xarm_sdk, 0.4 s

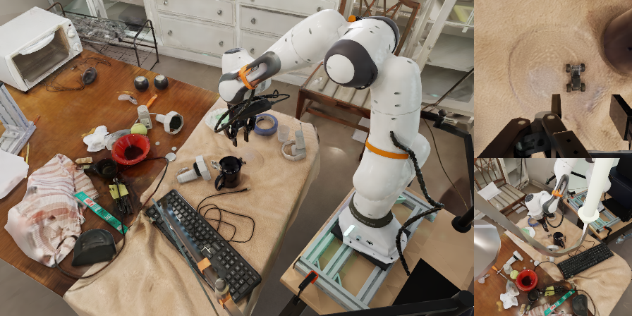R 503 44 97, -25 18 -95, 26 96 11, 48. Camera -86 720 1139, 41 -46 -79, -75 -67 0
arm.set_servo_cartesian([502.6, 43.6, 97.5, 173.6, -16.8, 166.6])
arm.set_gripper_position(461)

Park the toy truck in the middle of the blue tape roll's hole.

arm.set_servo_cartesian([506.6, 44.9, 91.4, 175.1, -18.2, 165.2])
arm.set_gripper_position(459)
